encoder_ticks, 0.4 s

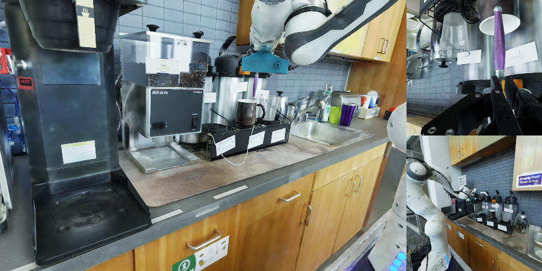R joints -26 -27 26 -141 -61 146 93, 547 -77 343, 59 -63 -50, 74 67 2, 12. Camera -32 623 345, 75 -60 -29, -61 -79 6
1755,1741,2339,444,1359,3708,3107,12

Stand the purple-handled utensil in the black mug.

1732,1741,2360,449,1360,3722,3084,0
